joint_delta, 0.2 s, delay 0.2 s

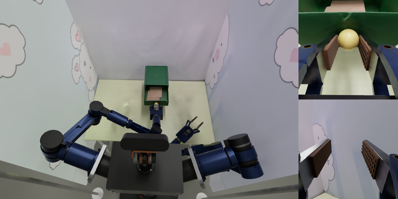R joints 117 -104 46 -50 -146 -40, 312 -330 219, 55 -66 51, -65 -72 -23, 46. L joints 9 105 -79 -25 96 -115, 435 -40 192, 81 1 -58, 1 -100 0, 30. Camera -187 -29 1282, 52 3 -85, 4 -100 -1

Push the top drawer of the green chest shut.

R500500500500500500499 L496493511497484507491
